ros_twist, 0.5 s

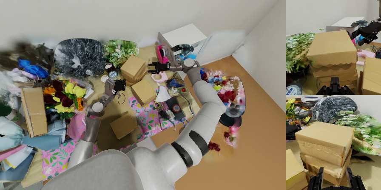R 498 -427 166, 60 76 -24, 78 -62 0, 49. L 505 -230 165, 43 -89 -15, -90 -41 -11, 0. Camera 73 -107 861, 36 -22 -91, -53 -85 0

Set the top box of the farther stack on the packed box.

right_twist: {linear: {x: 0.012, y: 0.009, z: 0.004}, angular: {x: 0.00, y: -0.01, z: 0.00}}
right_gripper: {position: 0.050}
left_twist: {linear: {x: 0.005, y: -0.008, z: -0.002}, angular: {x: 0.00, y: 0.00, z: 0.00}}
left_gripper: {position: 0.000}
